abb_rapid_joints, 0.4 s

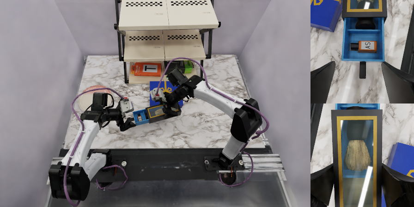R joints 41 99 83 -51 -39 -57, 237 9 148, -18 67 -72, 96 26 0, 72. L joints -5 54 38 -37 54 50, 203 167 142, 26 -84 -48, -96 -28 -3, 80. Camera -179 54 929, 51 -1 -86, -1 -100 0
T_ROB_R: MoveAbsJ [40.7,99.3,83.3,-51.0,-38.6,-56.7], vmax, fine, tool0;
T_ROB_R: g_MoveTo 71.5;
T_ROB_L: MoveAbsJ [-5.5,54.3,38.1,-37.4,54.4,50.1], vmax, fine, tool0;
T_ROB_L: g_MoveTo 80.1;

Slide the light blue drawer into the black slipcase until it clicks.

T_ROB_R: MoveAbsJ [40.8,99.3,83.1,-51.1,-38.0,-56.5], vmax, fine, tool0;
T_ROB_R: g_MoveTo 56.5;
T_ROB_L: MoveAbsJ [-5.1,54.2,36.5,-39.0,54.8,51.4], vmax, fine, tool0;
T_ROB_L: g_MoveTo 79.9;
